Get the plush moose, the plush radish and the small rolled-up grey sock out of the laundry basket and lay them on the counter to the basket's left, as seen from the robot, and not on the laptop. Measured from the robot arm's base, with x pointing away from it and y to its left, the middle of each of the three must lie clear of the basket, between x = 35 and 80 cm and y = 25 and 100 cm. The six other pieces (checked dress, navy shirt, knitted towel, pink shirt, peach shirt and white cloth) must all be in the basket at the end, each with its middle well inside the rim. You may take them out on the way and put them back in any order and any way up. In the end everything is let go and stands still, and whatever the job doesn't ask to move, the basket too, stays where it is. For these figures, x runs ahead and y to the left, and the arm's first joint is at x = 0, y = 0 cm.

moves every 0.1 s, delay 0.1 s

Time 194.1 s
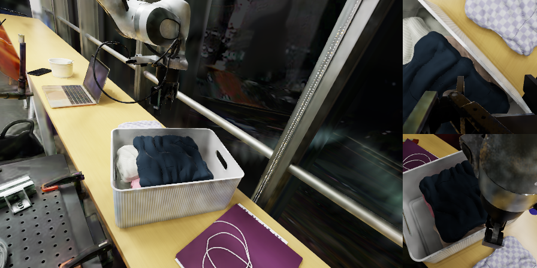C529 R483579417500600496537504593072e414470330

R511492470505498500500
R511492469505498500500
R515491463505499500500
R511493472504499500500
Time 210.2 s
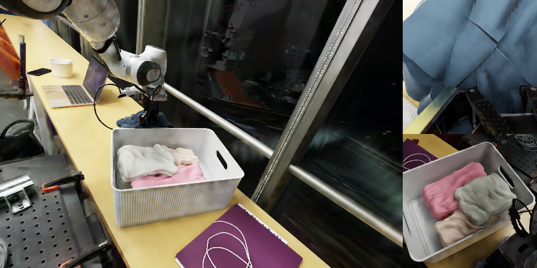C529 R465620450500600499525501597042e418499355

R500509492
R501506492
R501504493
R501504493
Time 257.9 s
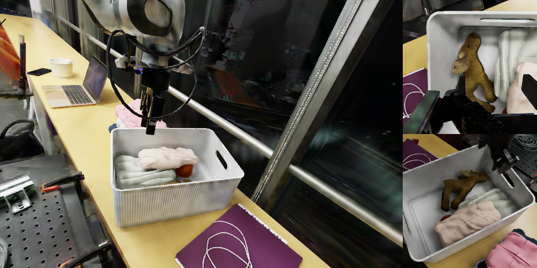C529 R477577373496595469464527589069e405459317

R504533484494513496500
R504531489495511496500
R504526491495509496500
R504522493496508496500
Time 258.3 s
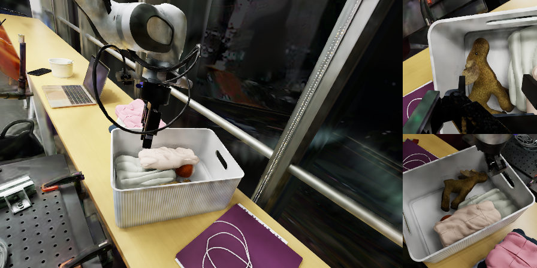C529 R477585370494594466474531591069e407461319

R504518495496506497500
R503515496497505497500
R503514497497505497500
R503513497497505497500
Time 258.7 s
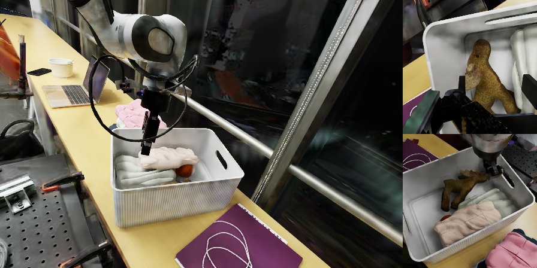C529 R477589369493594465478533592069e409463320

R503514497497505497500
R503512497497504497500
R503510498497503497500
R503507498498502498500
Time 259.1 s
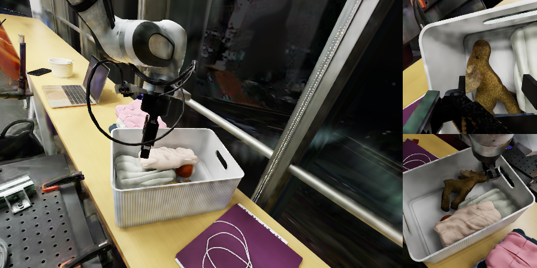C529 R477591369493593465481533592069e410463321

R504505498498502498500
R504504498498502498500
R503504498498502498500
R503503499498501498500
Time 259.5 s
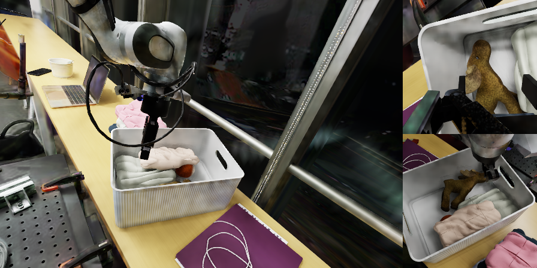C529 R478592368493593464482534592069e410464322

R502503500
R502502501
hold
hold
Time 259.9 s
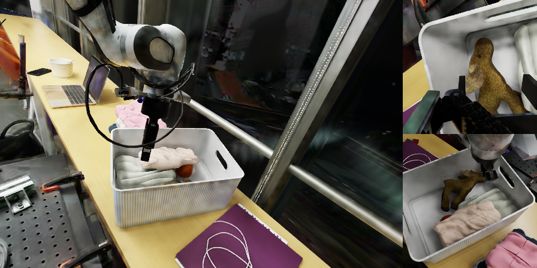C529 R478593368494593463483536592069e411464322

hold
hold
hold
hold
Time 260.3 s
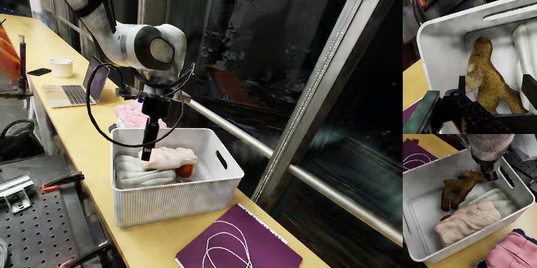C529 R478593368494593463483535592069e411464323

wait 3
R498510495500500500492
R497521491500500500492
R497534486500500500495
R496544482
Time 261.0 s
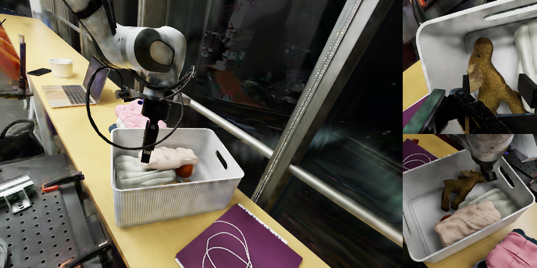C529 R478596367494593463483536592061e412465323

R495547480
R495548479
R496545479
R497541481
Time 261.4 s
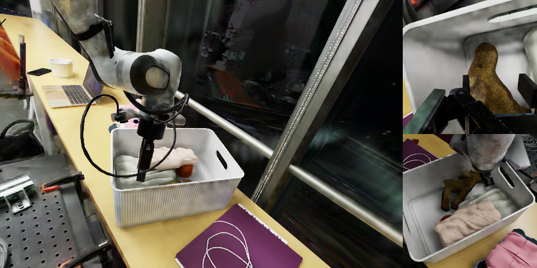C529 R477610362493593463483536592061e416468326

R498527486
R499522488
R499519490
R499515491
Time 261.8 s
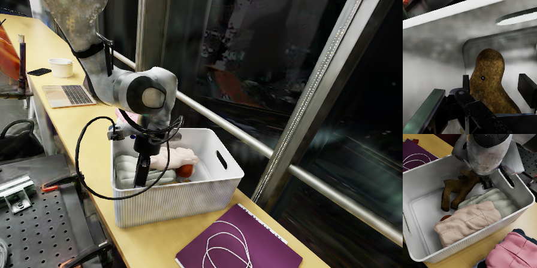C529 R476619359493593463483536592061e419472328

R499515490
R499514490
R500513490
R500509492
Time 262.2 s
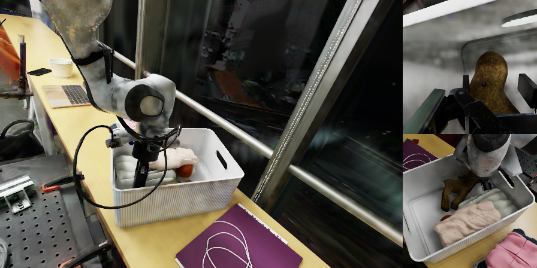C529 R476623357493593463483536592061e421473329

R500508492
R500508492
R500509492
R500510492
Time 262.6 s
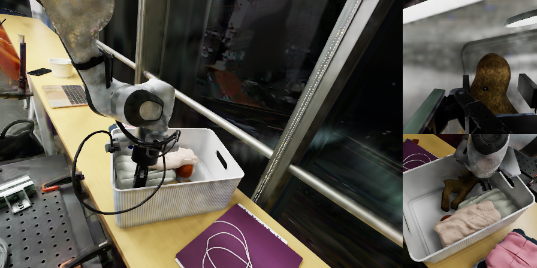C529 R476625356493593463483536592061e422474329

R500508492
R500505493
R500502494
R500501495
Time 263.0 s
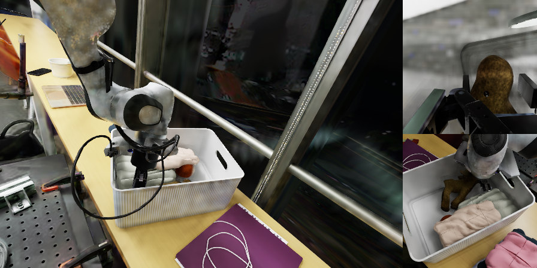C529 R476627355493593463483536592061e422475330

R500500495
R500500495
R499499497
R499498499
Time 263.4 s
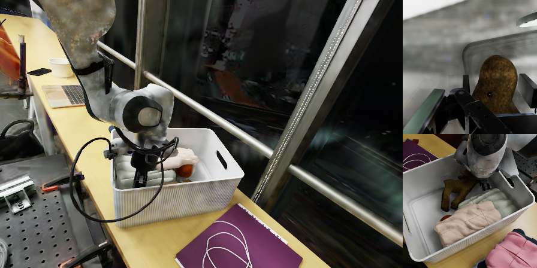C529 R476628354494593463483535592061e422475330

R498497501
R499497501
R499497501
R499497500
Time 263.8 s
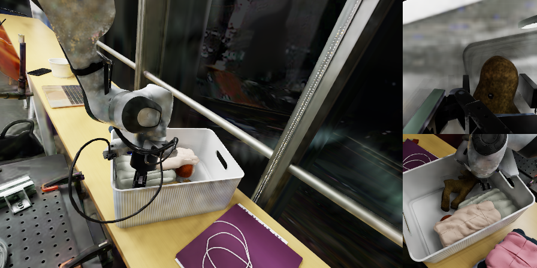C529 R476628354494593463483536592061e422475330

R499497500
R499498499
hold
hold
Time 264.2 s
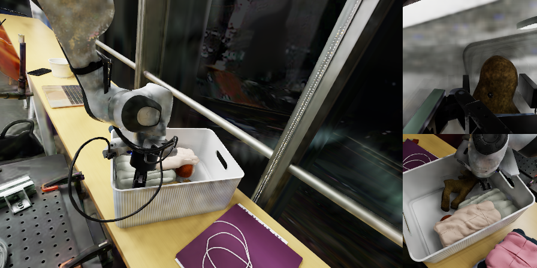C529 R476627354494593463483536592061e422475330

hold
hold
hold
R501500500500500500460
R501500501500500500460
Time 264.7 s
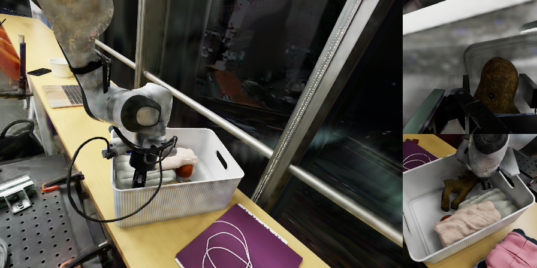C529 R476627354494593463483536592057e422474330

R501500501500500500460
R501500501500500500460
R501500500500500500460
R501500501500500500460
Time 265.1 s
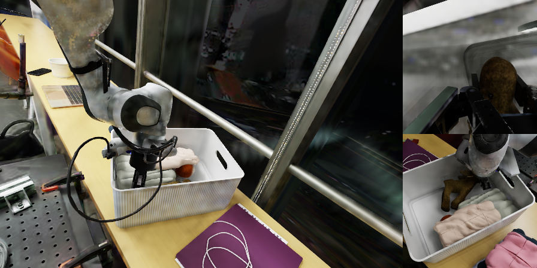C529 R476627354494593463483536592042e422474330

R501500501500500500460
R500500501
R500500501
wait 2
R500491501
R500482501
R500466501
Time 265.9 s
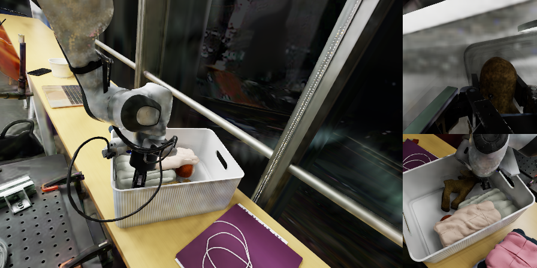C529 R476626354495593463484535592042e421473329

R498453500
R496435500
R494423500
R492439499
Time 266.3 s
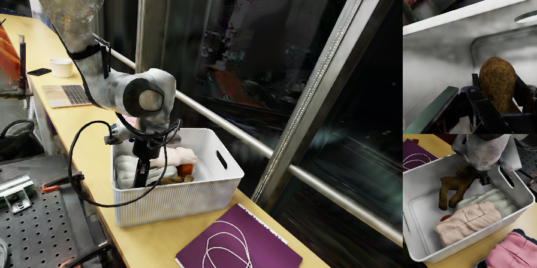C529 R478612355496593462485537592041e416468325

R490460498501499503490
R489483498501499504490
R489497498500499504490
R490502499500498504490
